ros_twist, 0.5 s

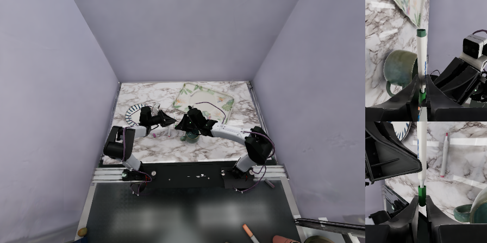R 261 63 141, 47 67 -58, 11 -69 -72, 11. L 313 89 135, 41 -88 -24, 5 -24 97, 11. Camera -160 42 959, 49 -1 -87, -2 -100 0

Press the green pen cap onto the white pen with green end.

right_twist: {linear: {x: 0.022, y: 0.004, z: 0.008}, angular: {x: 0.01, y: -0.01, z: -0.02}}
right_gripper: {position: 0.000}
left_twist: {linear: {x: -0.007, y: -0.003, z: 0.000}, angular: {x: 0.00, y: 0.00, z: -0.04}}
left_gripper: {position: 0.000}
